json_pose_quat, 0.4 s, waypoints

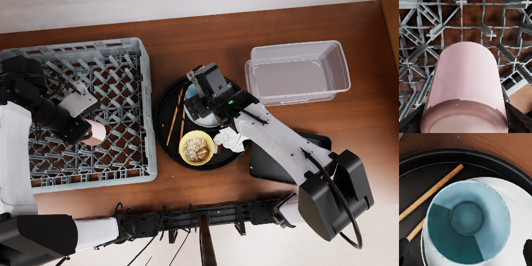R 386 -33 114, 45 25 -85, 49 -87 0, 93. L 302 318 188, -3 0 -100, -70 -72 2, 61. Camera 143 3 778, 18 -2 -98, -11 -99 0
{"right": {"position": [0.386, -0.033, 0.114], "rotation": [0.068, -0.932, -0.241, -0.262], "gripper": 0.093}, "left": {"position": [0.302, 0.318, 0.188], "rotation": [0.005, 0.926, -0.376, -0.013], "gripper": 0.061}}

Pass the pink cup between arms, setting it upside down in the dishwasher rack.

{"right": {"position": [0.408, -0.021, 0.087], "rotation": [0.074, -0.929, -0.240, -0.273], "gripper": 0.094}, "left": {"position": [0.296, 0.317, 0.137], "rotation": [0.013, 0.926, -0.376, -0.024], "gripper": 0.040}}
